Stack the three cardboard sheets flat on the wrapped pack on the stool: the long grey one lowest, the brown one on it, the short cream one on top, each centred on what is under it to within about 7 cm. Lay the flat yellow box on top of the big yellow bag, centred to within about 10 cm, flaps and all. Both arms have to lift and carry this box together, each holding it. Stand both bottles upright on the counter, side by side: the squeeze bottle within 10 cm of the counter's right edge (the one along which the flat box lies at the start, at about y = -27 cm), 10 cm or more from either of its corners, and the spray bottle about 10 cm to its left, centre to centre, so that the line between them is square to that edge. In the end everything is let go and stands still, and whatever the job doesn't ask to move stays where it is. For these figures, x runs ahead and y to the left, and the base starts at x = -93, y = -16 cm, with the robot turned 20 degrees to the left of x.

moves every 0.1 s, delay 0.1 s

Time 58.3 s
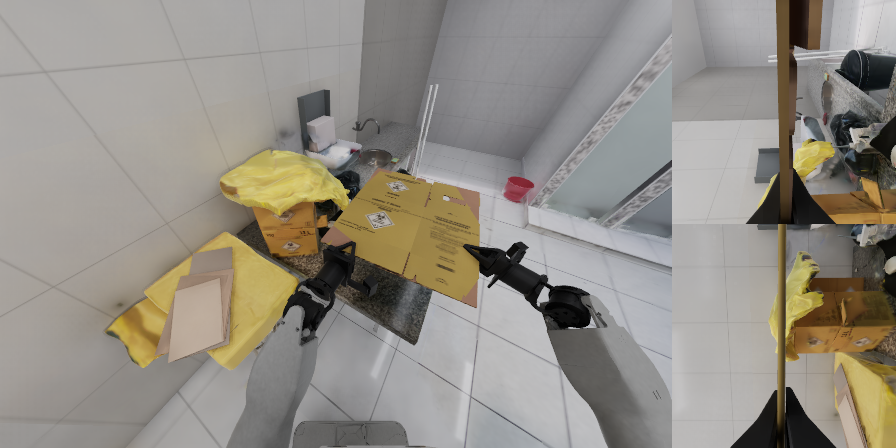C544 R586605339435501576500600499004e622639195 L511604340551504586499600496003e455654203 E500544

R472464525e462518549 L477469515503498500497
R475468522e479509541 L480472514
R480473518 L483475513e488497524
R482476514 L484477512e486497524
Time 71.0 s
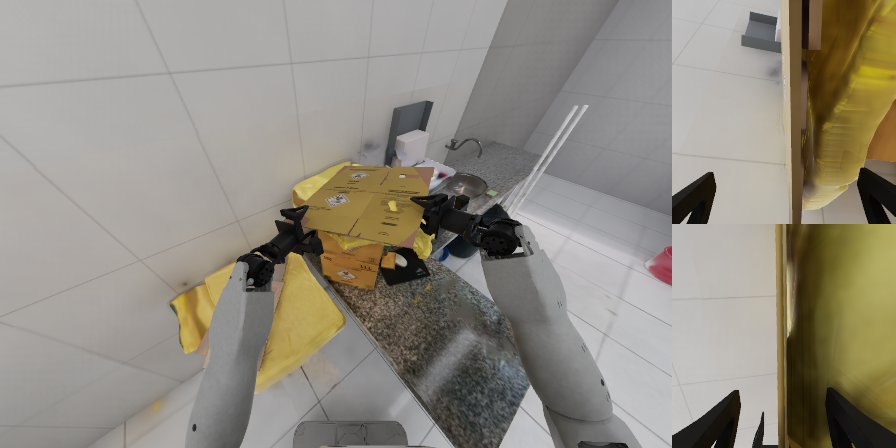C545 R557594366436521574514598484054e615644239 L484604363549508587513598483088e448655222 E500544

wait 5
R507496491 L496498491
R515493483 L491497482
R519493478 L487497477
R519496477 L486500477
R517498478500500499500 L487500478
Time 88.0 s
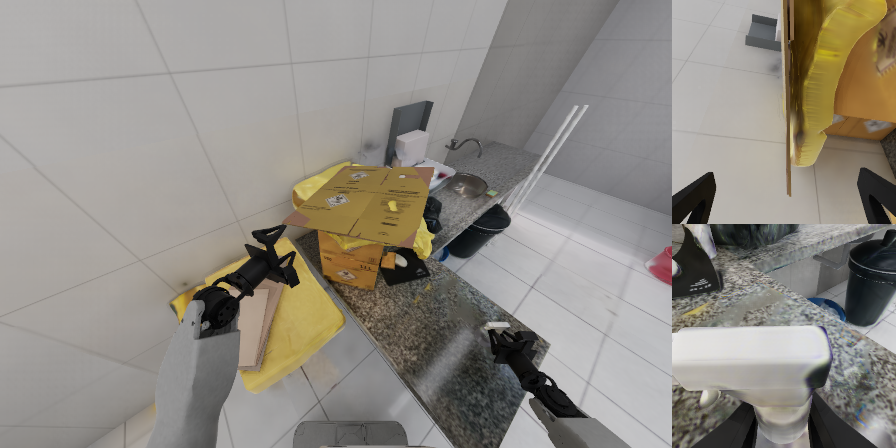C545 R640688314505535593600500494030e634623165 L472602341549508587513598483089e440653200 E500544

hold
hold
hold
hold
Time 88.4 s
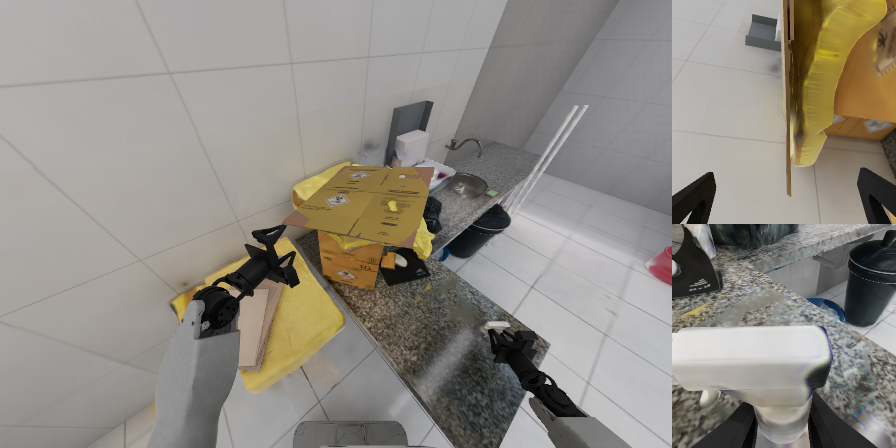C545 R640688315505535593600500494030e633623165 L472602341549508587513598483089e440653200 E500544

hold
R500499499500500500532
R500499500500500500532
R500499500500500500528
R499499500500500500508
hold
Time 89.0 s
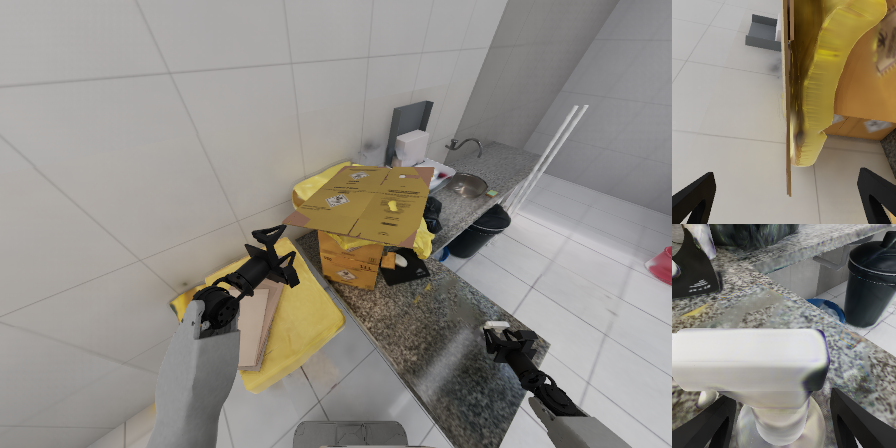C545 R640688315505535593600500495059e633623165 L472602341549508587513598483089e440653200 E500544

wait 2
R499495488
R499491477
R498487469
R497489466
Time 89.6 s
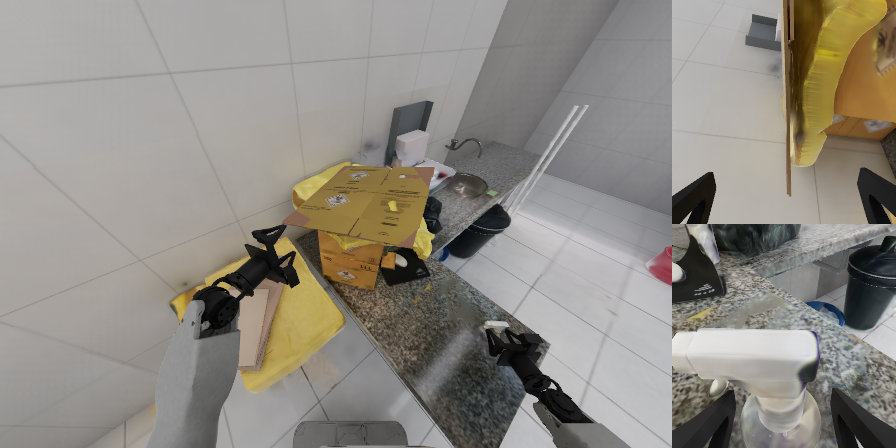C545 R639685311505534594600499495060e633620161 L472602341549508587513598483089e440653200 E500544

R497470478e487486471
R497451490e484490474
R493446504500500501496
R487453513
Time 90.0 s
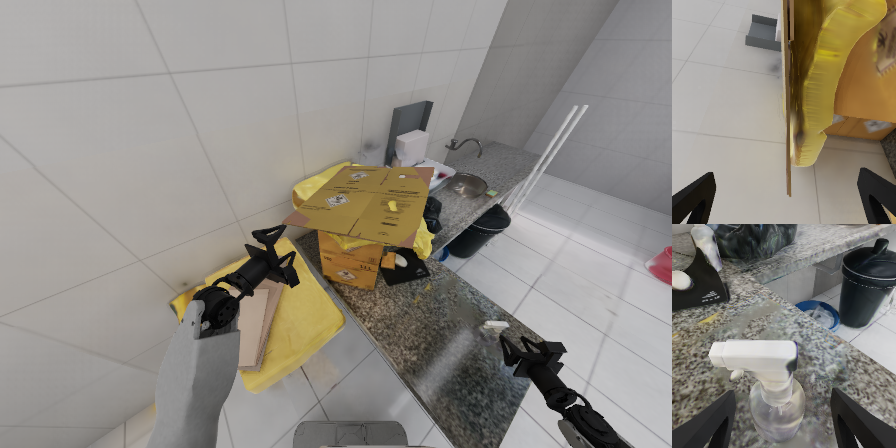C545 R639672304506535593600499494059e629616152 L472602341549508587513598483089e440653200 E500544

R488470520500498500500e492513508
R489484524501497499500e488522515
R490494528501498501500
R488499528
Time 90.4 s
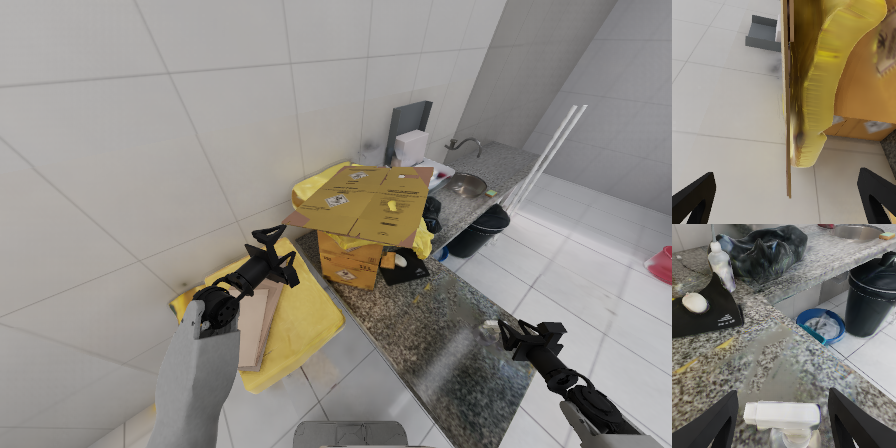C545 R634662312503535594600500497057e627620155 L472602341549508587513598483089e440653200 E500544

R491499529501498500500e499518525
R491497530501497499500e497518526
R490499529
R489500528501498500500
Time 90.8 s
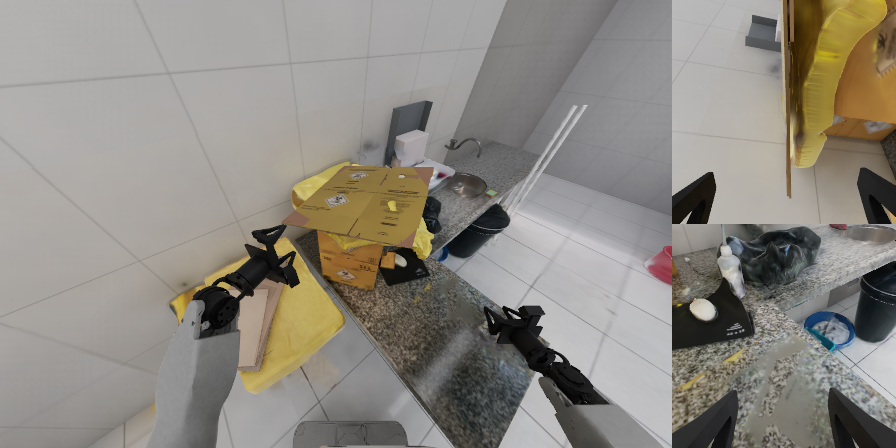C545 R629663323500535594600500501057e627627164 L472602341549508587513598483089e440653200 E500544

R490500528501498500500
R492500528500498500500
R491498529500498499500
R491498530501498499500
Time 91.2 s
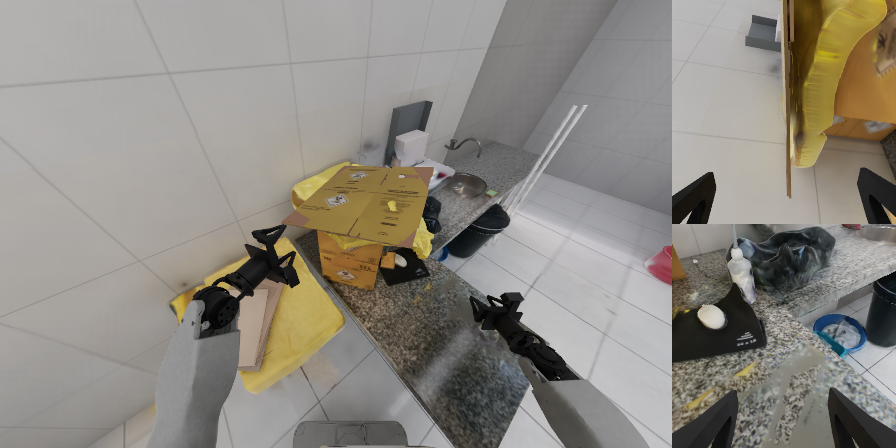C545 R623665333496535593600501504057e627632174 L472602341549508587513598483089e440653200 E500544

R491498529501498499500
R492499529500498499500
R491499529500497500500
R492498529
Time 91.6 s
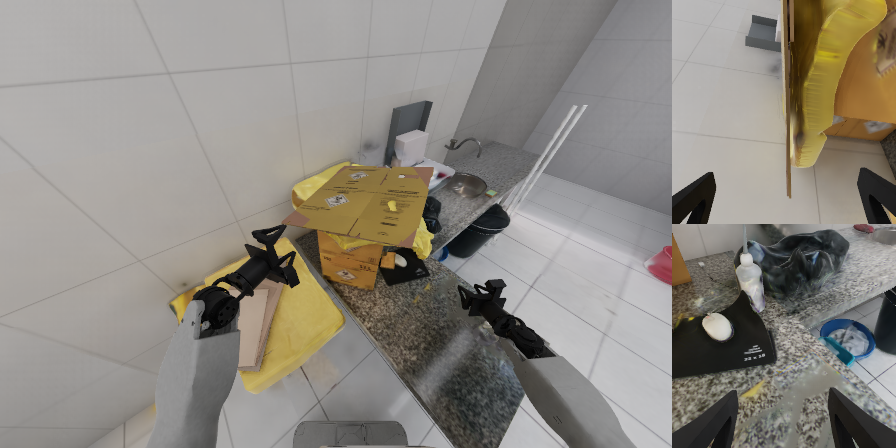C545 R619666344493535593600501507057e627636185 L472602341549508587513598483089e440653200 E500544

R492498529501498499500
R491499529501498499500
R491499529500498500500
R491499528500498500500
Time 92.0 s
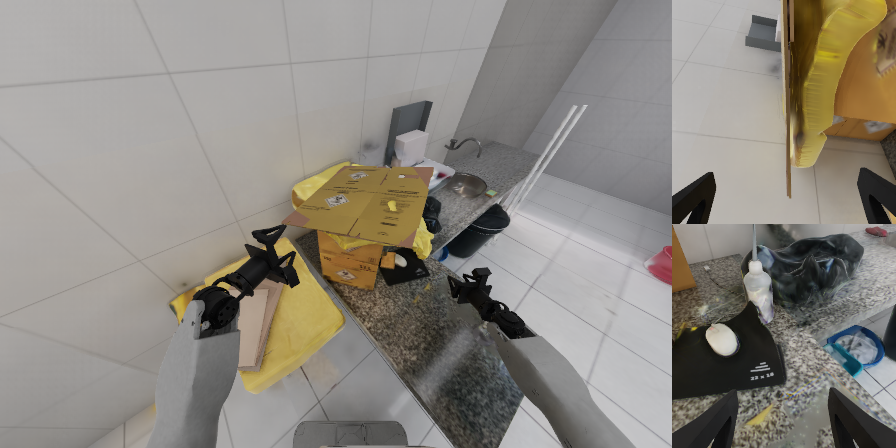C545 R614667355491535593599500510057e627640196 L472602341549508587513598483089e440653200 E500544

R490498529501498499500
R490499528500498499500
R490499528500498500500
R490499529501498500500
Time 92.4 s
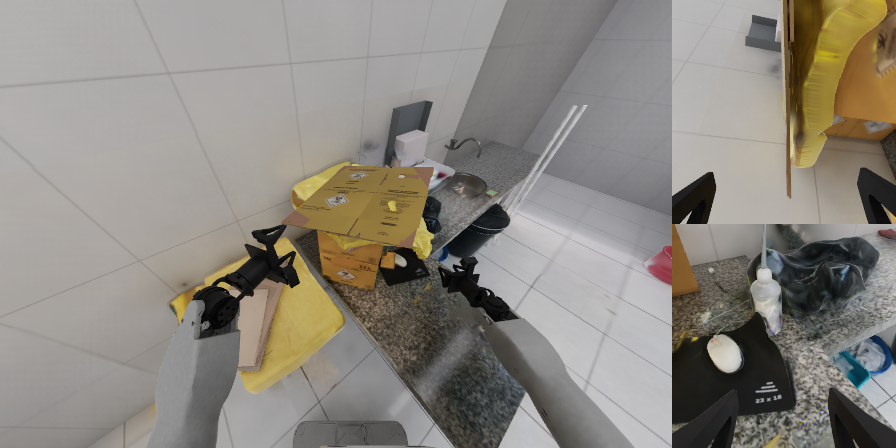C545 R609668365488535593599499513057e625642207 L472602341549508587513598483089e440653200 E500544

R491500529501498500500
R490499529500498501500
R491498529500498500500
R491498529
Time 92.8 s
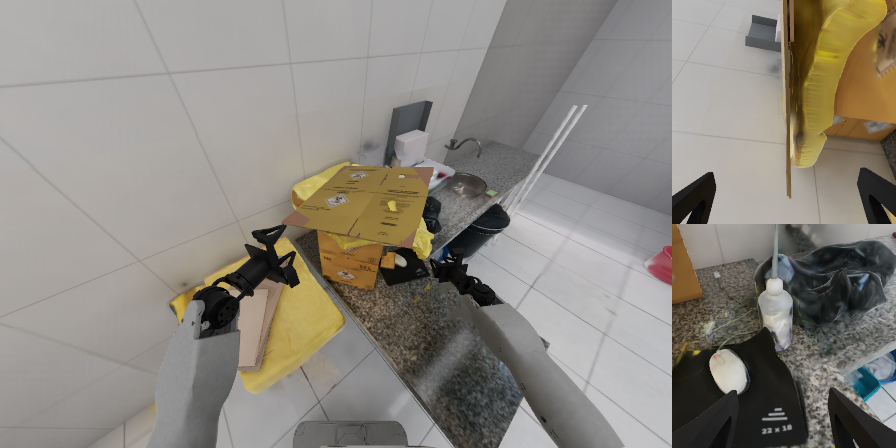C545 R606670375485535592599500516057e623643216 L472602341549508587513598483089e440653200 E500544

R492499529501499500500e487502529
R492500530
R493500530
R493499530
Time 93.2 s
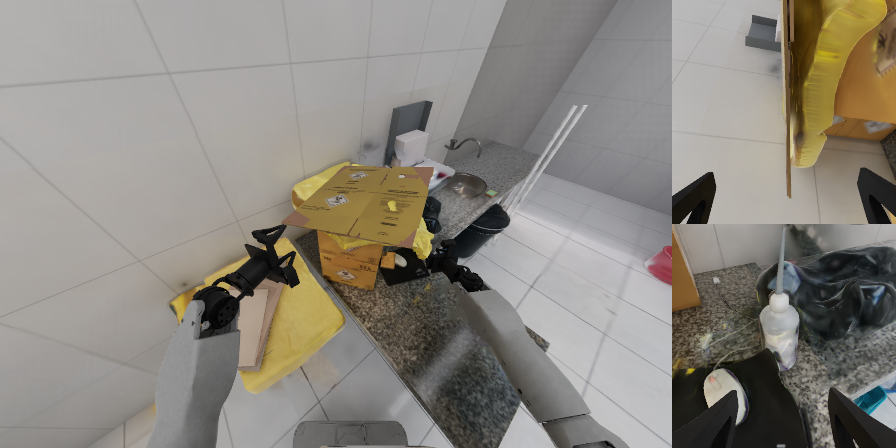C545 R602671387484535592598499518057e618645228 L472602341549508587513598483089e440653200 E500544

R498496519
R498497517
R497499517
R497503517
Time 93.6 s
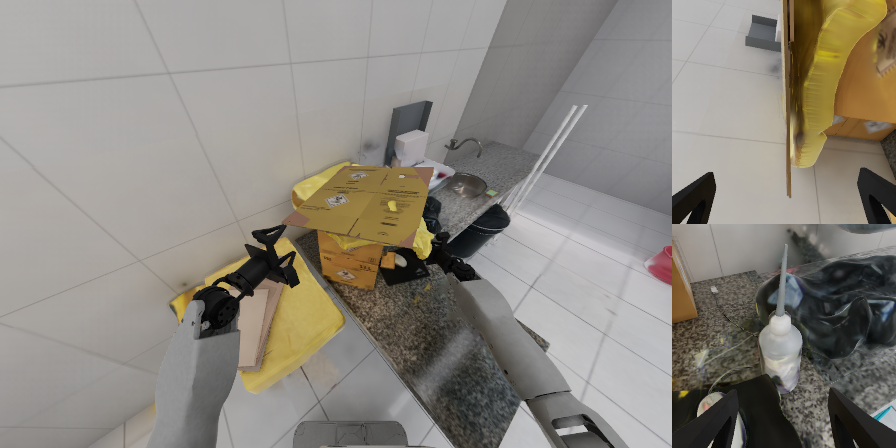C545 R600671395484535592598499518057e615644236 L472602341549508587513598483089e440653200 E500544

R497498512
R499497510
R500499509
R499500509
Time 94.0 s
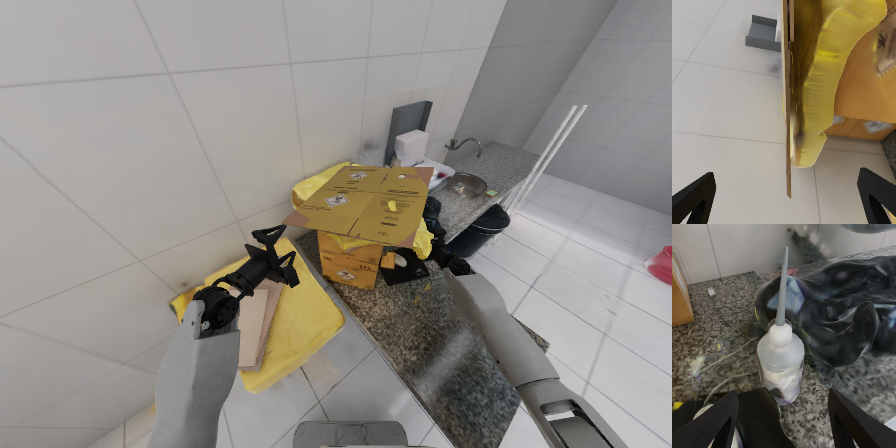C545 R599671400484535592598499518056e613644241 L472602341549508587513598483089e440653200 E500544

R498500508
R498499508
R499499507
R499499507
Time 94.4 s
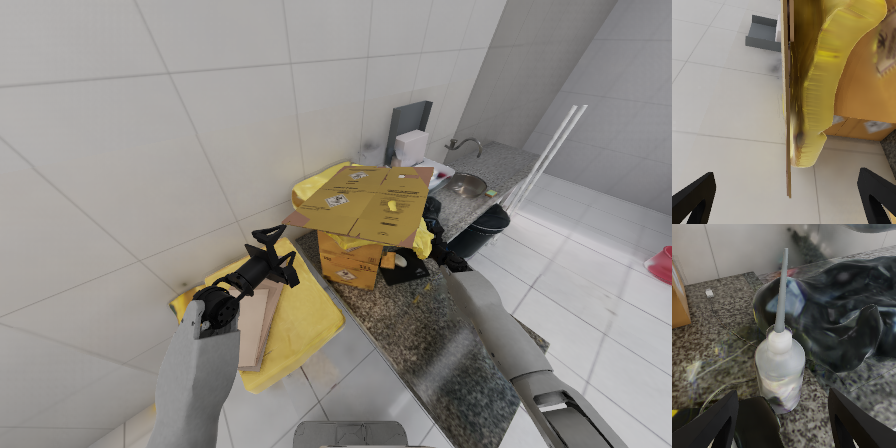C545 R599672403484535592598499518056e612643244 L472602341549508587513598483089e440653200 E500544

R499499505
R499499502
hold
hold
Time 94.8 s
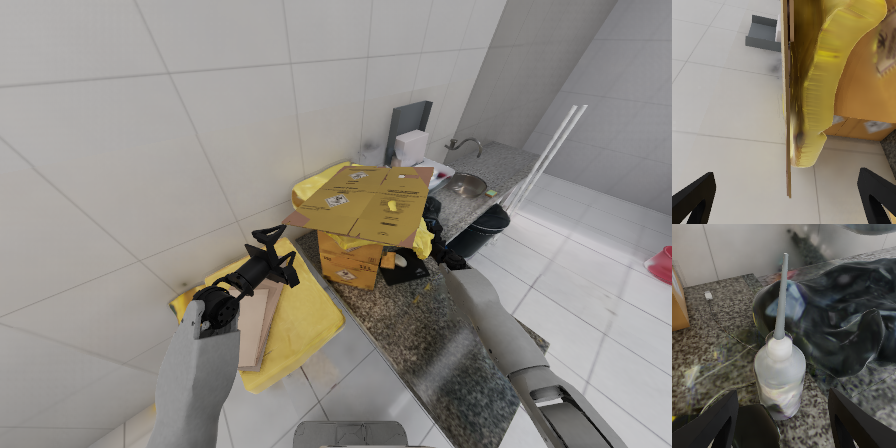C545 R598672405484535592598500518056e611643247 L472602341549508587513598483089e440653200 E500544

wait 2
R497503510499499500500
R494507521
R493505529
R492501530501499501500
R493502529
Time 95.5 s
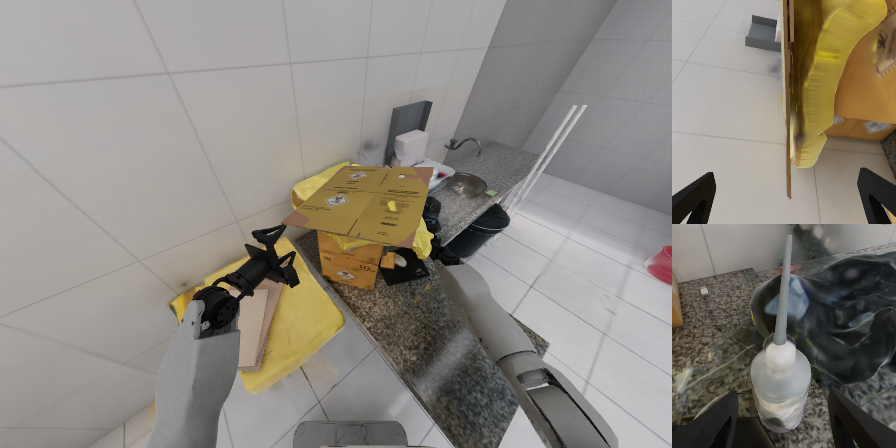C545 R596676412482536592598500519056e608641254 L472602341549508587513598483089e440653200 E500544

R496504527
R497503522
R496501517
R498499510
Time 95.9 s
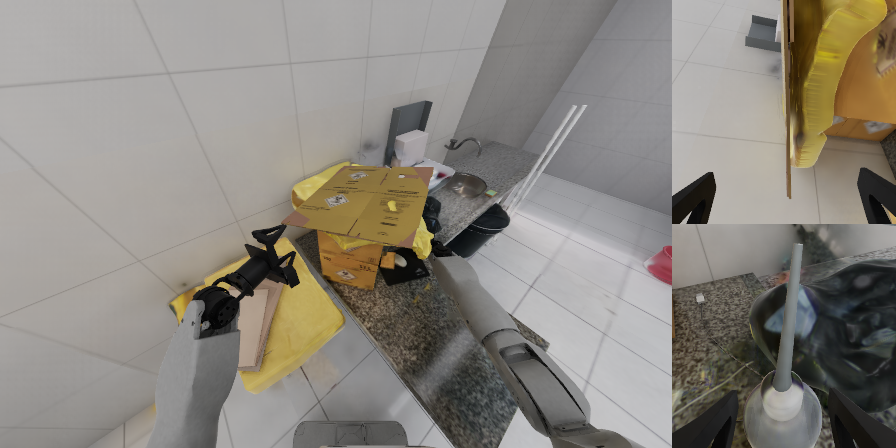C545 R594678420482536592598500519056e603638264 L472602341549508587513598483089e440653200 E500544

R500499504
R501498501
hold
R501499500500500500460
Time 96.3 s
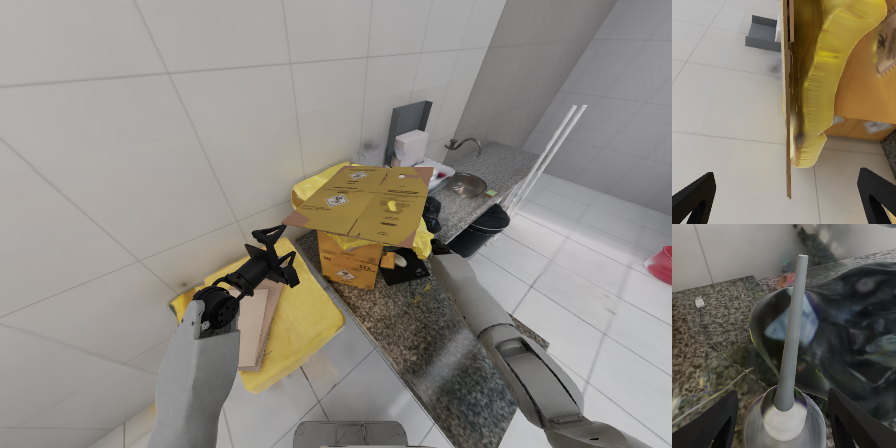C545 R594678423482535592598500519056e602637266 L472602341549508587513598483089e440653200 E500544

R501498500500500500460
R501498500500500500460
R501498500500500500476
R501498500500500500476
